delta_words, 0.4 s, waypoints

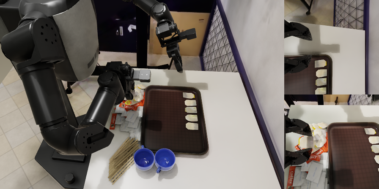R -48 796 732, 20 92 32, -11 35 -93, 38. L 214 763 886, 42 91 -3, -8 0 -100, 47. Camera 886, 0 74 67, 100 0 0

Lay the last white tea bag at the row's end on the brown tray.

R right 33 down 1 near 24 tipnear 2 close 11 L right 0
